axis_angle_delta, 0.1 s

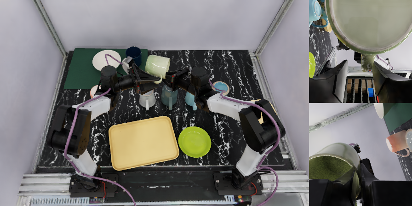R 415 16 221, 69 69 -20, -35 8 -93, 7. L 353 44 252, 32 -95 -2, 4 0 100, 42. Camera -164 53 958, 51 -1 -86, -1 -100 0

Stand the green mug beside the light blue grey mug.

right position: 0.0 0.0 0.0; rotation: 0.18 0.09 0.98 0.1; gripper: 0.0
left position: 0.5 0.0 0.8; rotation: -0.15 -0.94 0.31 3.2; gripper: 4.2
